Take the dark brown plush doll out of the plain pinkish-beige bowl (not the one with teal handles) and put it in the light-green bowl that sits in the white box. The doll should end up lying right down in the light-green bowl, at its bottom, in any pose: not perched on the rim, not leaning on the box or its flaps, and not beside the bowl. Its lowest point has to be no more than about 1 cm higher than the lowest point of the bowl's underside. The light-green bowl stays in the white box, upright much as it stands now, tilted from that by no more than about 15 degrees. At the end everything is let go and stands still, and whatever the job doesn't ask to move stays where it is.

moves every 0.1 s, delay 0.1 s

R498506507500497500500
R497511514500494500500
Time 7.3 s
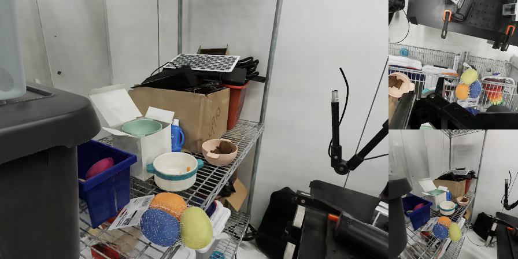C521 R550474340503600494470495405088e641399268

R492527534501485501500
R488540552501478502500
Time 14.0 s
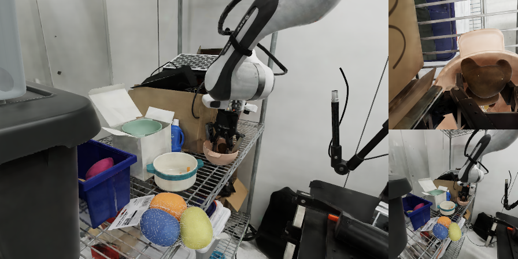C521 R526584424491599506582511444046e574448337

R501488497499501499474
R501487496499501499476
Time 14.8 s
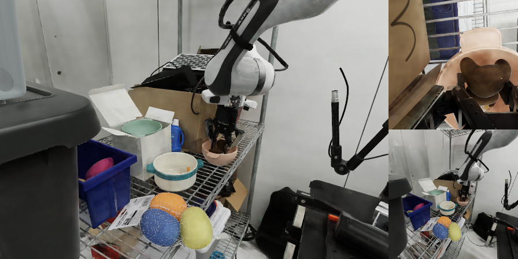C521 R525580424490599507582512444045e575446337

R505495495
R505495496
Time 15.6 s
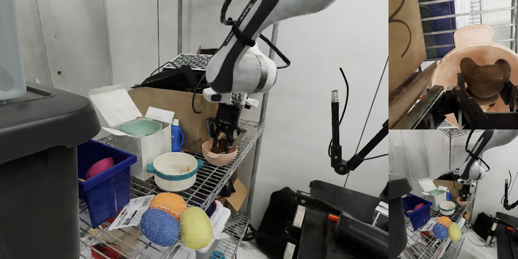C521 R526579423490599506582511444045e575444336

hold
hold
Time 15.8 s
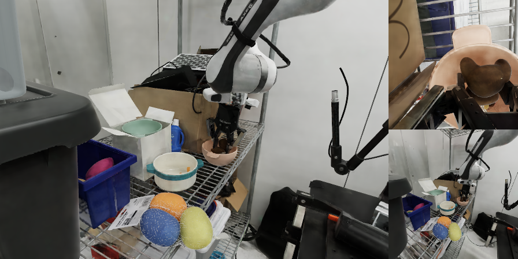C521 R526579422491599505582511443045e575444336

hold
hold
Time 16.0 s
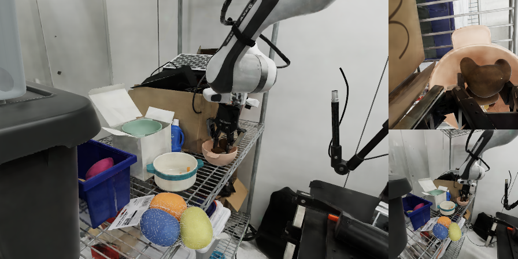C521 R526579422491599506582510443045e575444336

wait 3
R499493501
R500484501
R501460500
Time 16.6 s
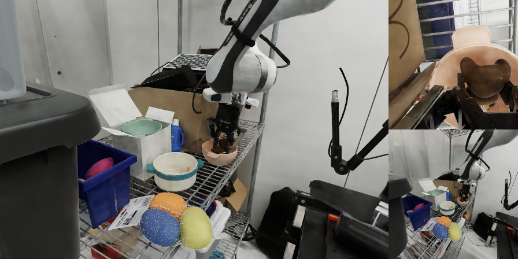C521 R526579423491599506582510443045e575443336

R502439498
R503418495499507501490
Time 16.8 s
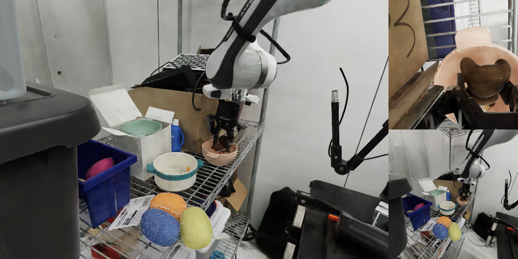C521 R526574424491599506582510443045e576441335

R504406490498514503490
R492405484497525506490
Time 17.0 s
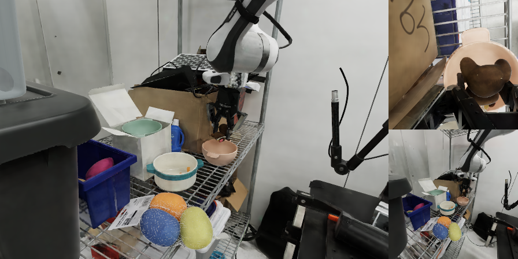C521 R526559425491599506578511439045e578433331

R480409479496534508490
R455433474495539509490
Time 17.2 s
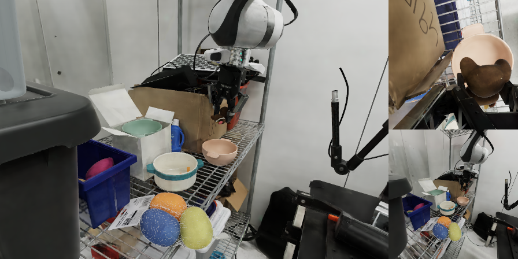C521 R524547425489599507571512430045e580428327

R435456472495542510490
R418485472495543511490
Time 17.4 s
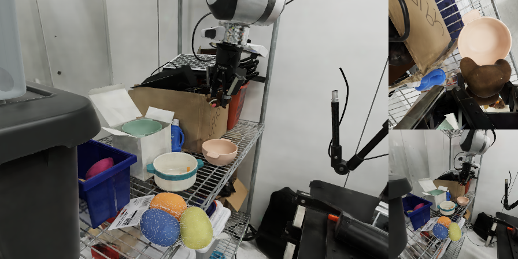C521 R518535422487599507555513417045e581423322

R410505477495543511490
R406516484496544511490
